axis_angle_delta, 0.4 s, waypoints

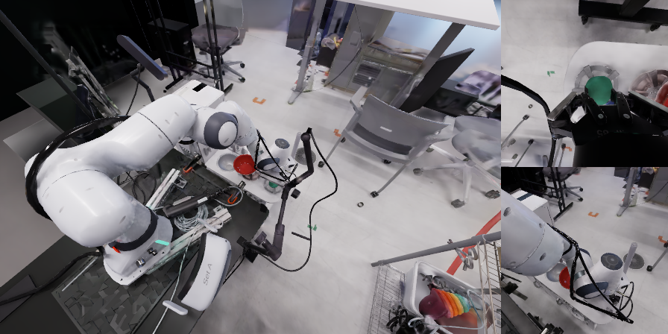R 606 -161 61, -1 -3 -100, -16 99 -2, 48. Camera 73 -372 1035, 45 33 -83, 60 -80 1

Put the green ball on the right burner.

position: 1.3 0.3 -0.9; rotation: 0.84 -0.47 0.29 1.6; gripper: 0.8
